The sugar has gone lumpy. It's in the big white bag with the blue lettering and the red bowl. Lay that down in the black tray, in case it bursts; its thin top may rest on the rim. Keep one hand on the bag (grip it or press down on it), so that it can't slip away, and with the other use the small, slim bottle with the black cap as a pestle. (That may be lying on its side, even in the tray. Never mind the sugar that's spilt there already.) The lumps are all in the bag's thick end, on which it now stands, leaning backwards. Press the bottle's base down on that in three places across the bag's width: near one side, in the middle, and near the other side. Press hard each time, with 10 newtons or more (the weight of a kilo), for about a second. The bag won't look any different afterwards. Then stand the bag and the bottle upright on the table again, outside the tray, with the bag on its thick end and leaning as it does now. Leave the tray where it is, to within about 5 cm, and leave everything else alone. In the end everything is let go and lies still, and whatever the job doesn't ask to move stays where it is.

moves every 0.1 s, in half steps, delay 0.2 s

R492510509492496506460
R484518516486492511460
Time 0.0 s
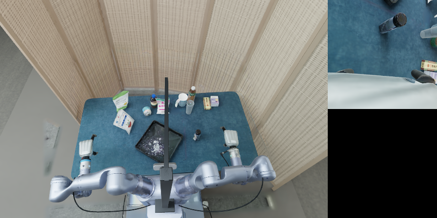C557 R601793383465587535483457589100e619721309 L391794369531580551490450586096e389723291

R478526523481490515484
R476532527477490519500
R471536531475488520500
R470536535474486519500
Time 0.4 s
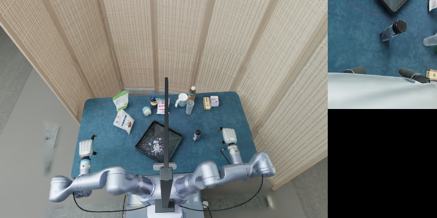C557 R597797387453585524482464592059e618719313 L391794369531580551490450586096e389723291

R467538535474486519500
R465536536475486520500
R463536533475486520500
R460538533475484520500
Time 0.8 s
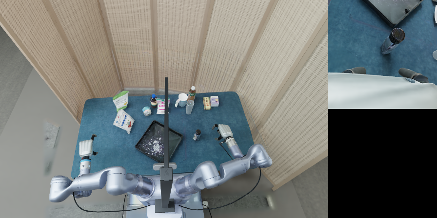C557 R591803394438578505479478595059e616717323 L391794369531580551490450586096e389723291

R463536530477486522500
R466532525480486516500
R476524515486490509500
R480518511489492509500
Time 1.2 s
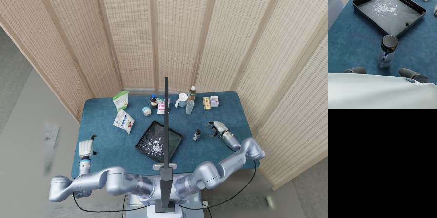C557 R583810401425565487474490596059e612721332 L391794369531580551490450586096e389723291

R482518510488492510500
R482518507491492508500
R485512504494494505500
R487510500494496505500
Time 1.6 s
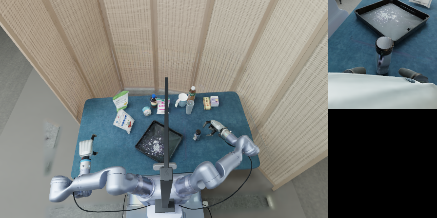C557 R579813404421558478470496595059e609725337 L391794369531580551490450586096e389723291

R487508500494496505500
R486510499494494505500
R487510500495494507500
R489510499497496505500
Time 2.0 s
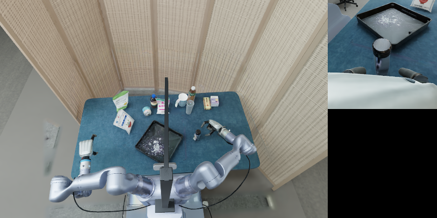C557 R577815405420553473468499595059e607728339 L391794369531580551490450586096e389723291

R492508496
R496502498
hold
hold
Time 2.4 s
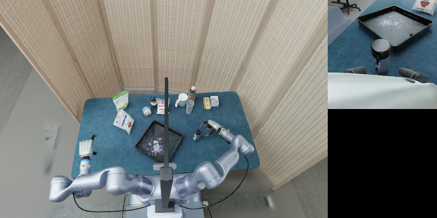C557 R575816405419550471466499594059e605731341 L391794369531580551490450586096e389723291

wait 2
R484512493 L505502512495492497460
R469522487 L511502522489486493460
R463522486 L519500536484480487484
R468518490 L520502543481476487500
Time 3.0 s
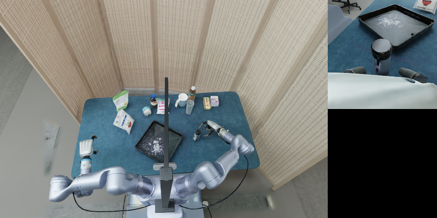C557 R573818404419551470465500594059e605731341 L392795370530581550487452587066e388723292

R479512494 L526500551480476485500
R483510496 L529500554479474484500
R490506498 L531498560480474482500
R493504498 L531498563480474482500
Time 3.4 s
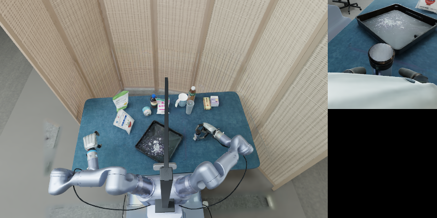C557 R567821402419550470465500594059e605732341 L395795377529585544471464589056e388719298

R498502501500502500460 L530496566482474484500
R500502500500500500460 L533494569482474484500
R500500500498500501466 L534494570480474485500
R500500500500500500470 L531492570480476485500
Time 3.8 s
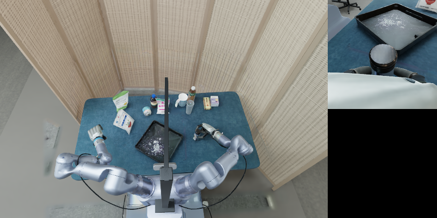C557 R566822401419550470465500594037e605732341 L401795391531588536449483584056e391717316

R500502500500500500470 L521492545488486489500
R501500502500500500470 L521494545488484489500
L519496554483478488500
L525490549491486489500
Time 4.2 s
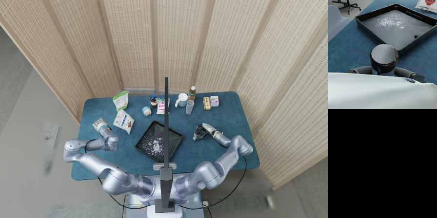C557 R566822401419550470465500594036e605732341 L405794402533590530436498577056e397713331

L525494547488484489500
L522498555481478487500
L527492548491486489500
R500494500 L526498541488484489500
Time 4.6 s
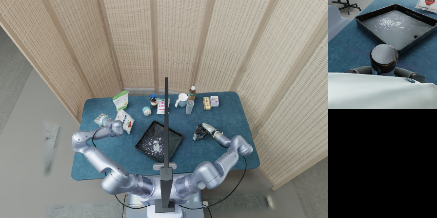C557 R566822401419550470465500594036e605732341 L408793412535591524427510568056e405712341

R500490500 L520500543483480488500
R500490500 L524494542491486489500
R498480501 L520502530491486489500
R498470501 L514506530487484490500
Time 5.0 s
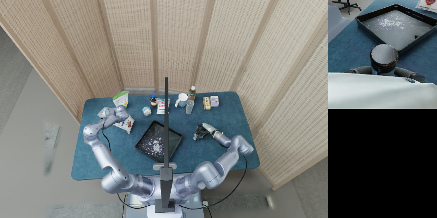C557 R566821401419550470465500594036e605731341 L412792421539590520421521557056e416713351

R501472504 L517502527491488492500
R499476506 L517506514495492494500
R497476503 L511506507496494495500
R498476504 L508506506497496497500
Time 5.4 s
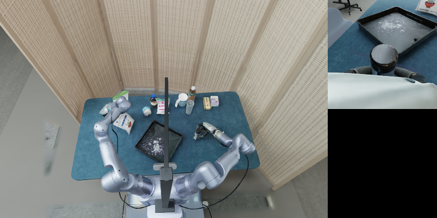C557 R566817401419550469465501594036e606727341 L414792426542589517417529548056e426716357

R499480506 L508506506497496497500
R498480504 L507506505497496497500
R497480503 L508504504497496497500
R498480504 L508504504497496497500
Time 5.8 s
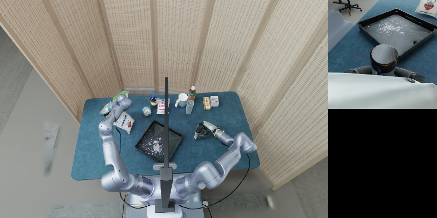C557 R566814401419550469465501594036e606724340 L415793427543589517416532545056e431717359

R498486504 L507504505
R498490504 L505504503
R497494503 L504502502
R498494504
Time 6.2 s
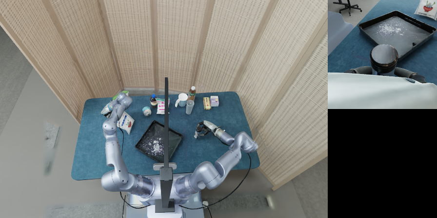C557 R566811401419550469465500594036e607721340 L415794428544588516416534542056e435718360

R498496504
R498496504
R498496504
R498496501
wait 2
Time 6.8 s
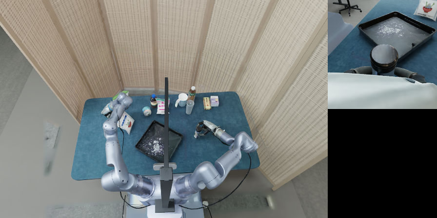C557 R566811401419550470465500594036e607721340 L416794428544588516416534542056e435719360

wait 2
L509518498
L515536496
L518542493
L513538494
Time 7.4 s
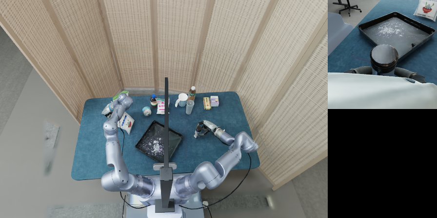C557 R566811401419550470465500594036e607721340 L417796428544588517416534542056e436719360

L507528496
L505520496
L502510499
L499510498
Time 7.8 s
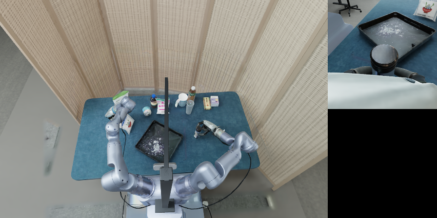C557 R566811401419550470465500594036e607721340 L420803427545588516416535542056e437723360

L497506500500500500460
L499502498500500500460
L502502499500500500468
L500500500500500500488
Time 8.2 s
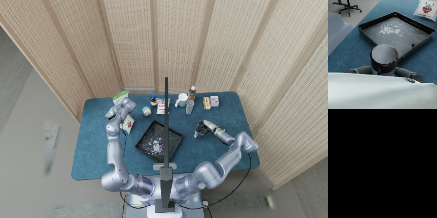C557 R566811401419550470465500594036e607721340 L420804427544588516416534542035e437724360

L499500498
hold
hold
hold
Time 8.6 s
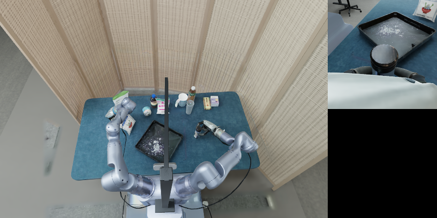C557 R566811401419550470465500594036e607721340 L420804427544588516416534543004e437724360

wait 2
L500494500
L500488500
L500476500
L498462504
L498448504
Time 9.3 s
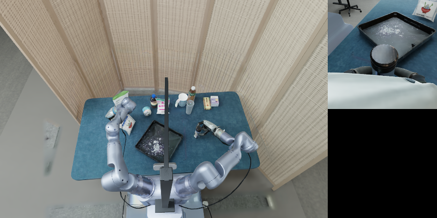C557 R566811401419550470465500594036e607721340 L420803427544588516416535542001e437723360

L499438506
L502458506
L501482504
L501496502
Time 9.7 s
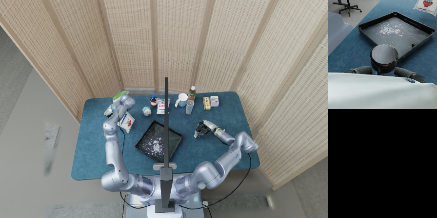C557 R566810401419550470465500594036e607721340 L420795427544588516416534542001e435719360

L500496503
L498496504
L498496504
L500496503
L501496502
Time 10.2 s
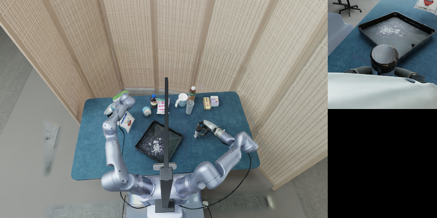C557 R566810401419550470465500594036e607721340 L420794427544588516416534542001e435718360

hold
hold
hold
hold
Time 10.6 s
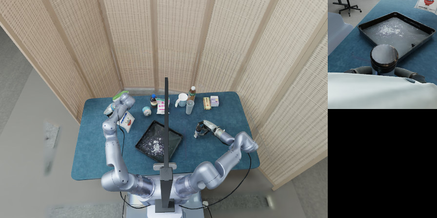C557 R566810401419550470465500594036e606721340 L420793427544588516416534543001e434717360

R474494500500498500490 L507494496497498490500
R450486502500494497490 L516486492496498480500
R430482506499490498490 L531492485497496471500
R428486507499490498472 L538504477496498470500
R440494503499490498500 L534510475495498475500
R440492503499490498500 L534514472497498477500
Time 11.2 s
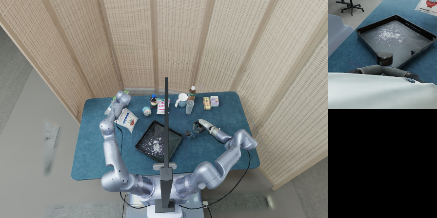C557 R556808402421551466461500592000e605718342 L425792425556581515422547541001e432716359

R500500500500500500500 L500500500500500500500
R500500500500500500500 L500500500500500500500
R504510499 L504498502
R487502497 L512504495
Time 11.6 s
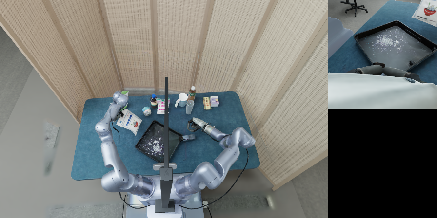C557 R549806402422551463457500590000e603717345 L428793422563576514425554539001e427716357

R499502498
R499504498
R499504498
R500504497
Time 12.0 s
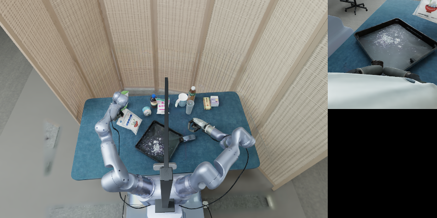C557 R548807402423552463457500590000e603716344 L429793422564576514426555539001e426717357

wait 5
R510486497503502495500 L518508490498500488500
R521472493510504490500 L535516479497498477500
R541470493514510489540 L549526468496498473500
R555478488514512489540 L553530467496498473500
R550484488511510491540 L546526470495498475500
R552486491514508491526 L543532470495498475500
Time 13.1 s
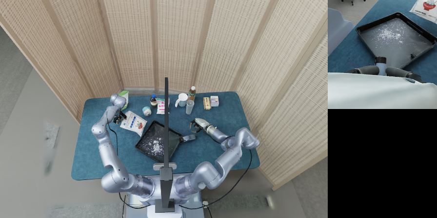C557 R552804401427560467458498591011e605712341 L435796418573567514433564537001e423718355

R561488489515510487516 L545538466497498474500
R568488485515512487506 L549542462496498473500
R568486485514512489500 L544546459496498473500
R571488486515510487500 L540548457496496473500
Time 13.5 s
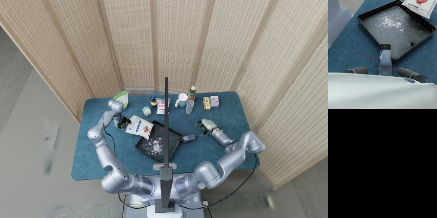C557 R565801398431570479463491593052e609709334 L445803411584552513447578534001e417725351

R567486487517510489500 L534548456496496473500
R569488483515512487500 L527550460496496473500
R571488483517512486500 L518552462497496474500
R557490484514510491500 L513542469498496478500
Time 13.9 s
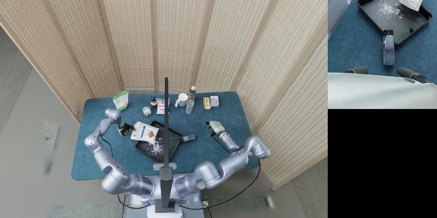C557 R577799395436576490468485594052e612709329 L451812404591538514460586531001e412733345

R547494485512508493500 L505536478498496481500
R539498484511508491500 L503534485499496483500
R537498485508508494500 L499532486499496486500
R528498487506506498500 L503524487498498488500
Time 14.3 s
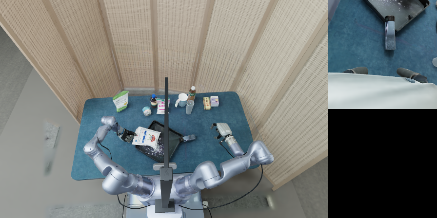C557 R589797392443582504473477594052e615710323 L453822397596523514473592530001e410742339

R522502489506504498500 L505516493498496491500
R518504490505504496500 L506512498499498493500
R516504492 L503512497
R515504493503504497500 L503512497499498496500
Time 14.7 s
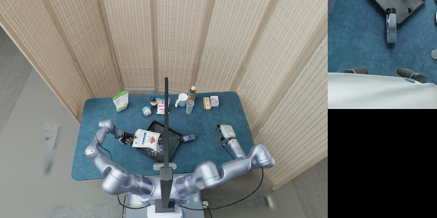C557 R594797390445583509476474593052e616712320 L452826395597517516479593529001e410746337

R515504493 L502514496
R514504491504502499500 L502516496497500497500
R513502494 L502514496
R506502495 L502508496
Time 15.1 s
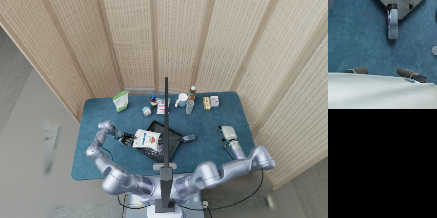C557 R597798389447584511477473593052e617714318 L452828395598515517481594529001e411748337

L501504494
L502504496
L502504496
L502504496
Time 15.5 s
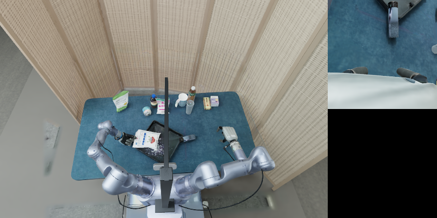C557 R598799388447584513477472593052e617715318 L452829396598514517482594528001e412748338

L502504496
L502502496
hold
hold
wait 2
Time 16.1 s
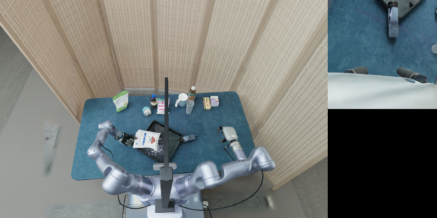C557 R598799388447584513477471593052e617715318 L453829395598514516482594528001e413748338

R476512502500500490500
R450522502499498480500
R428526507500498482500
R431526513502498480500
R434526511499498483500
R435526515499498483500
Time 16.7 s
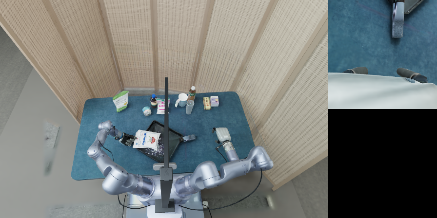C557 R591803388460591512472475593052e617717319 L453830395598514516482594528001e413748338

R433528519499498480500
R428526520500498482500
R427524521499498483500
R428524523498498481500
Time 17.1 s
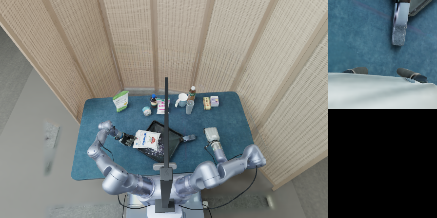C557 R577810390478597511465481592052e614727326 L453830395598514516482594528001e413748338

R429522524499498480500
R434518521499500483500
R441514517500500487500
R452512514500500490500
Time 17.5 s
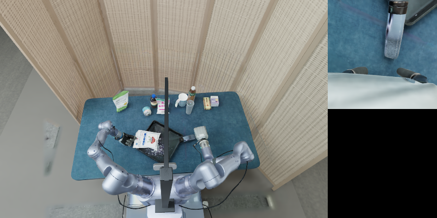C557 R564815395494599510461488591052e607739334 L453830395598514516482594528001e413748338

R465510511500500490500
R478504508
R484506506499500496500
R487508506499500493500
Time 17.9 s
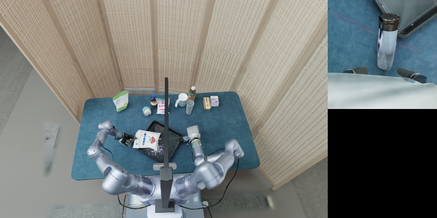C557 R555817396502600510460492591052e600746340 L453830395598514516482594528001e413748338

R483508504
R484506506502500496500
R487506506501500494500
R485506504499500496500
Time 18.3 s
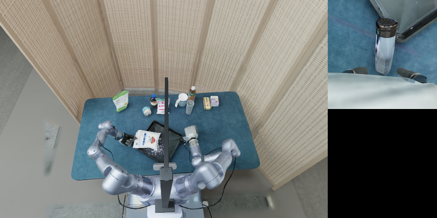C557 R553819397505599509459494591052e597748342 L453830395598514516482594528001e413748338

R488508505499500496500
R490504503
R495500504
R498498504
